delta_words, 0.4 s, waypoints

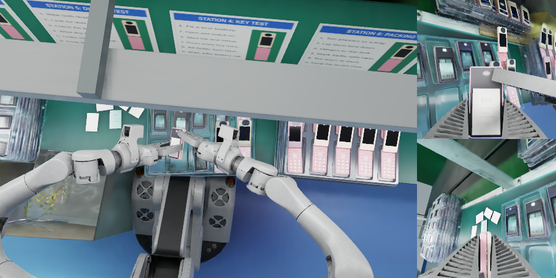R -90 1130 192, -72 51 47, 60 80 5, 16. L -125 1139 151, 61 75 26, 79 -57 -22, 51. Camera 1328, 0 99 15, 100 0 0

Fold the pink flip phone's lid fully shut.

R left 1 up 1 tipaway 0 close 16 L left 1 up 1 open 15
